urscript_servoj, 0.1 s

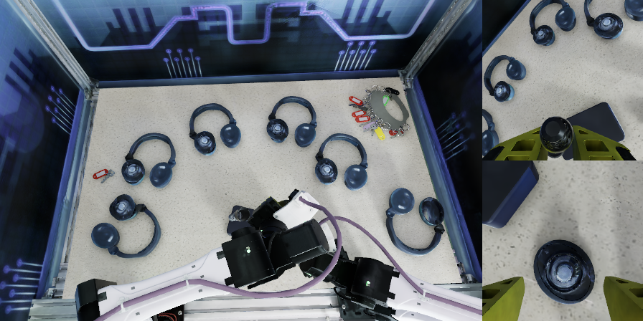R joints 65 56 31 -44 19 43, 135 -146 69, 43 16 -89, 34 -94 -1, 58. L joints -73 94 91 -57 -38 -13, 213 -35 247, 70 -19 -69, -59 -70 -40, 16. Camera 38 42 917, 40 0 -92, -4 -100 -1
servoj([1.1427, 0.9856, 0.5399, -0.7721, 0.3330, 0.7437]) # right
rq_move(95) # right
servoj([-1.2667, 1.6336, 1.5817, -0.9985, -0.6553, -0.2343]) # left
rq_move(210) # left

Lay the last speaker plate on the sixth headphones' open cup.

rq_move(94) # right
servoj([-1.2690, 1.5574, 1.4985, -0.9727, -0.6848, -0.2510]) # left
rq_move(255) # left
